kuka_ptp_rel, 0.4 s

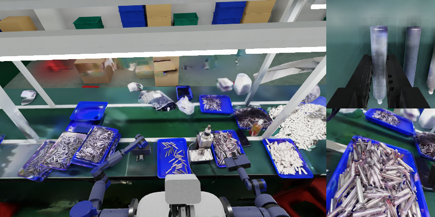R joints -123 65 116 -144 27 46 -7, 456 -439 194, 93 -2 -36, 9 -95 28, 82. L joints 34 78 -23 -70 -57 94 129, 516 255 27, -7 1 -100, 1 100 1, 10. Camera -92 42 1310, 67 2 -74, -1 -100 -3

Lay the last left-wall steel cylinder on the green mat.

L: PTP_REL {A1 0.70, A2 0.20, A3 0.54, A4 1.10, A5 0.45, A6 -1.38, A7 0.48}
L: GRIP(0.0)
